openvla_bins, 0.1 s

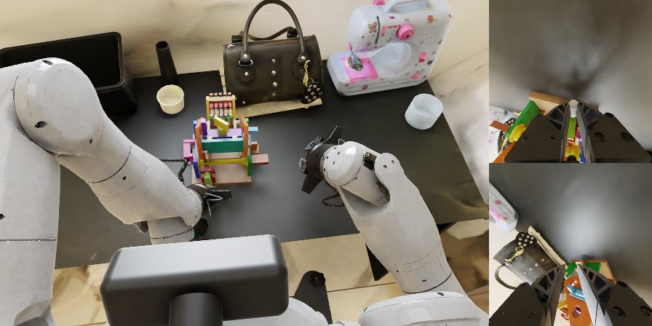R 135 -20 842, -22 -13 97, -45 89 2, 21. L -88 74 920, 19 -8 98, -96 18 20, 13. Camera 856, 0 -51 -86

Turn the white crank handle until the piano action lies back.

128 128 128 128 128 128 60 128 126 128 129 128 127 84
